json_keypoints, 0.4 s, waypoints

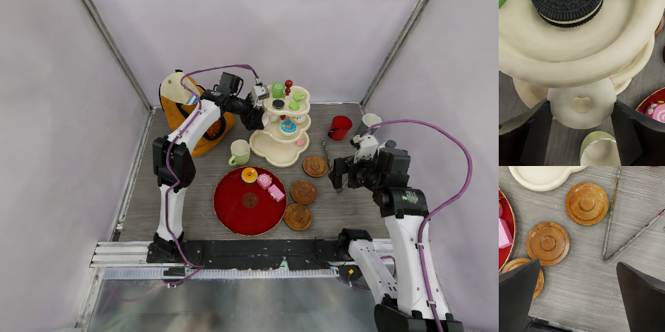R 217 -283 220, 77 20 -61, 25 -97 0, 82. L 467 -15 203, 19 -83 -53, -97 -24 3, 61. Camera -116 16 854, 50 2 -87, -1 -100 -2
{"right": {"points": [125.2, -307.0, 293.1, 204.3, -233.2, 220.2, 230.3, -332.1, 220.0]}, "left": {"points": [444.5, 84.0, 266.4, 427.6, -24.7, 203.6, 506.3, -5.5, 201.5]}}

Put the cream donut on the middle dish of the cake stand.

{"right": {"points": [125.5, -306.9, 293.3, 204.4, -232.7, 220.4, 230.6, -332.5, 220.2]}, "left": {"points": [452.0, 72.6, 246.8, 441.1, -36.3, 186.4, 509.8, -20.1, 186.0]}}
